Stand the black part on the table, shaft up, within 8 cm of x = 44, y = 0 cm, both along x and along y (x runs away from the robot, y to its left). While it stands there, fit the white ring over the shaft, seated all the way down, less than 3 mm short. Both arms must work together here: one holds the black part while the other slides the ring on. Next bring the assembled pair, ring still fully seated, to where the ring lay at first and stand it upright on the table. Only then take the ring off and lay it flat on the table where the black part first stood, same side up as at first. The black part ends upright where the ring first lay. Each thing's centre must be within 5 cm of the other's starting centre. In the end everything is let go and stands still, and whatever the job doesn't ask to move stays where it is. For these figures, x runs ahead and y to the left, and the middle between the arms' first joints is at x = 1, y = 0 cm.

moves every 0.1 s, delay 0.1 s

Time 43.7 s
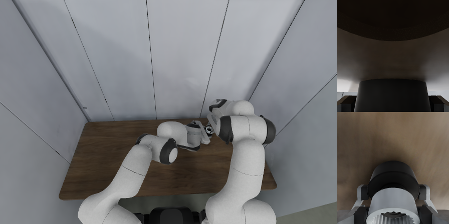C550 R580753423451586487524500403050e578633340 L581764423587544523475500597070e485672339

R503469495 L504493493500502501514
R504472492 L504491493500502501509
R505476490 L499488492500502501508
R506480488 L496482492
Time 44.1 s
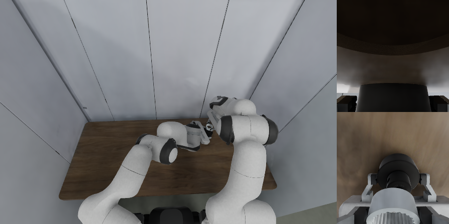C550 R579747425450586489524502403050e577631338 L580766422587545523474501597076e485672340

R506483487 L481471491
R506485487 L468463489
R498483486 L447455481
R490482486 L431448472500503499500
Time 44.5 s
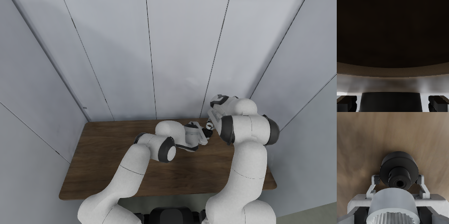C550 R579744425450586489524501403050e577629337 L573765422586546524473500596076e480666341

R473483483 L419447462500504498500
R459486481499499499490 L411448453500504498500
R440491477499501499490 L408451446500505499500
R427495476 L408453442500506499500
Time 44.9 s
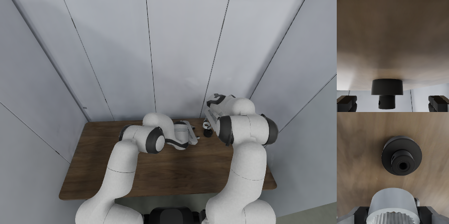C550 R568742424450586487525500403049e573627335 L550758417586545524473500596076e466650340

R417498475501504499490 L409454441499506499500
R412500475501504499490 L409455441499505499500
R412500474501504499490 L408457442500506500500
R414499475501505499490 L407458443500506500500
